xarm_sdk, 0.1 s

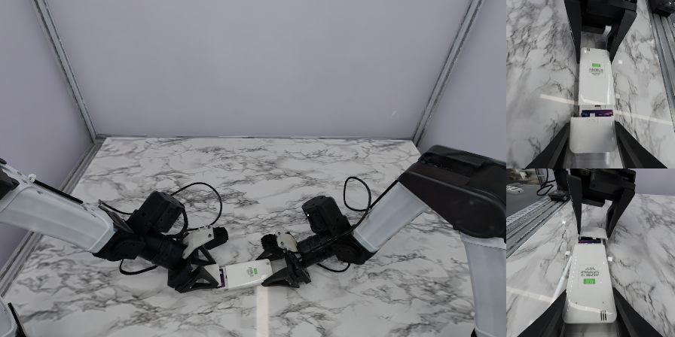R 209 -26 12, -17 88 -45, 98 19 1, 54. L 196 92 26, 3 -72 -70, -97 -20 17, 54. Camera -166 2 638, 76 0 -65, 1 -100 1
right.set_servo_cartesian([208.9, -25.8, 12.4, 179.2, -63.0, 101.8])
right.set_gripper_position(489)
left.set_servo_cartesian([195.7, 92.3, 26.2, 166.3, -44.2, -68.7])
left.set_gripper_position(487)

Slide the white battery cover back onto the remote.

right.set_gripper_position(122)
left.set_servo_cartesian([191.0, 91.1, 25.2, 166.2, -45.0, -68.7])
left.set_gripper_position(431)
